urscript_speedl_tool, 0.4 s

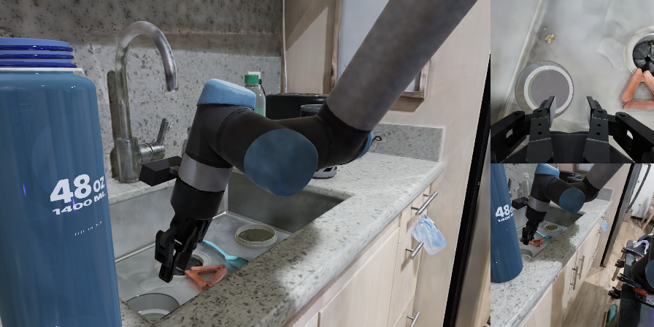R -114 301 494, -32 95 5, 38 8 92, 38. Camera 410, 0 26 97, 100 0 0

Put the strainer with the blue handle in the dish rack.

speedl(in_tool([0.000, -0.001, 0.002, 0.00, 0.00, 0.00]), a=5)
rq_move(142)
